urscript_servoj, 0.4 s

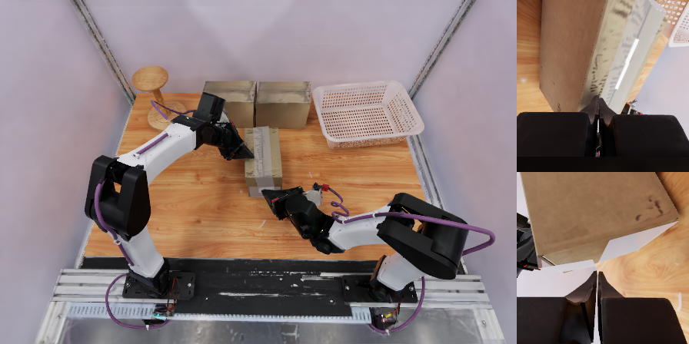R joints 57 92 25 43 29 102, 260 4 97, 83 41 -37, -33 -17 -93, 3. L joints -21 103 78 -31 24 -53, 367 60 150, 32 -57 -76, 30 -70 65, 0. Camera -117 14 859, 51 2 -86, 2 -100 -2
servoj([1.0014, 1.6136, 0.4388, 0.7444, 0.4984, 1.7734]) # right
rq_move(246) # right
servoj([-0.3745, 1.7966, 1.3646, -0.5492, 0.4148, -0.9311]) # left
rq_move(255) # left

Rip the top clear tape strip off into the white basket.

servoj([1.0160, 1.4117, 0.5230, 0.4007, 0.4980, 1.7925]) # right
rq_move(255) # right
servoj([-0.3774, 1.8210, 1.3330, -0.5806, 0.3750, -0.9214]) # left
